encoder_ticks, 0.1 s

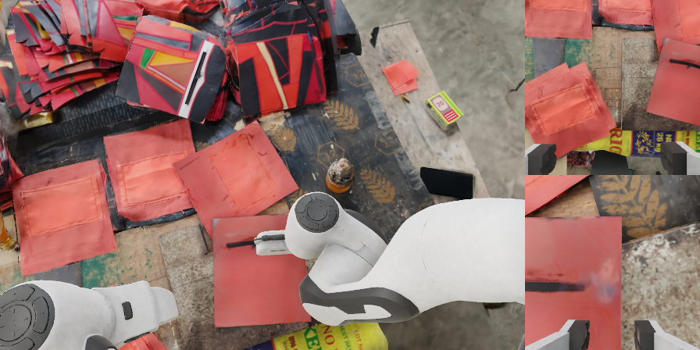R joints 12 19 15 -144 -14 162 97, 399 -61 59, -1 0 -100, -24 -97 0, 32. L joints 0 -39 0 -159 0 121 44, 327 283 302, 0 -1 -100, 3 -100 1, 78. Camera 252 76 987, 34 -11 -93, -29 -96 0
2179,2267,2214,408,1890,3888,3155,32,2050,1608,2051,235,2045,3419,2551,78

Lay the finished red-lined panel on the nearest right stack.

2190,2280,2204,413,1876,3899,3171,34,2050,1608,2051,235,2045,3419,2551,78
